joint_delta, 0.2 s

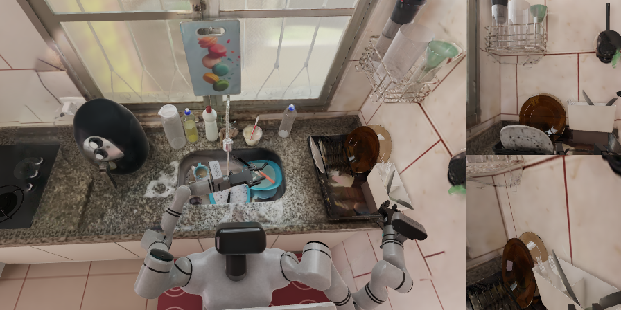R joints -30 96 -9 -126 -104 -84 179, 199 -593 250, 78 -48 -39, -56 -82 -9, 24. L joints -33 -116 94 91 84 52 -120, 369 -118 224, 23 -97 -2, -97 -23 1, 41. Camera -108 20 1150, 53 -3 -85, -5 -100 0

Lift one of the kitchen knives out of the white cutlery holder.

R500500500500500500500499 L457480498451490498530499
